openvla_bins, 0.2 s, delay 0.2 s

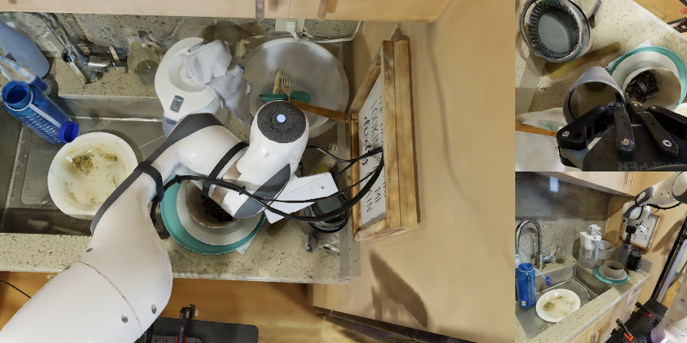R 26 22 925, -1 27 96, -90 42 -13, 7. Camera 1276, 1 -27 -96

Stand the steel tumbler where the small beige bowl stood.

130 123 135 128 128 128 0
